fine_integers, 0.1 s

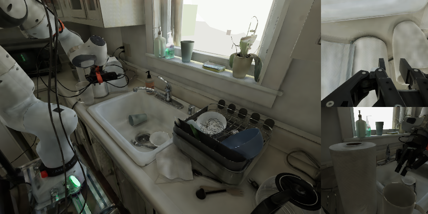R 346 366 165, 6 57 -82, -99 14 3, 25. Camera 4 -594 577, 58 61 -54, 73 -69 -1
34606,36616,16478,-17188,20089,5733,2520

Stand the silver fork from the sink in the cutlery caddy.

34902,33793,14702,-17602,20239,5469,2558
